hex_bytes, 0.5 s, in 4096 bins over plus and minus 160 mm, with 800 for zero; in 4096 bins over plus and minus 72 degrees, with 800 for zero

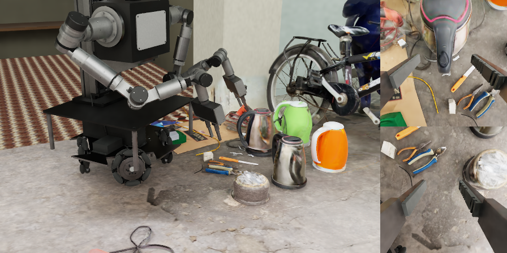R 111 684 1750, 28 94 20, 60 -1 -80, 46. L 274 661 2112, 40 91 13, 29 1 -96, 73. Base. Camera 919, 0 34 94, 100 0 0

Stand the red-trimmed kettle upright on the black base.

8008008008008008007EB8088077A3800800800335800800800
